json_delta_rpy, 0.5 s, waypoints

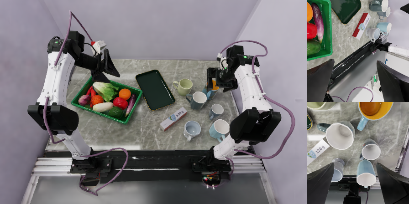R 341 -340 224, 35 2 -93, -1 -100 -2, 88. L 341 181 316, 22 -72 -65, -17 -69 70, 88. Camera -124 9 863, 51 -2 -86, -1 -100 2

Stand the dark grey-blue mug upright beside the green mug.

{"right": {"position": {"x": 5.4, "y": -3.6, "z": -0.3}, "rotation": {"roll": -1.0, "pitch": -1.0, "yaw": 0.0}, "grip": 1.00}, "left": {"position": {"x": 0.1, "y": 0.2, "z": -0.2}, "rotation": {"roll": 0.1, "pitch": 0.0, "yaw": 0.0}}}
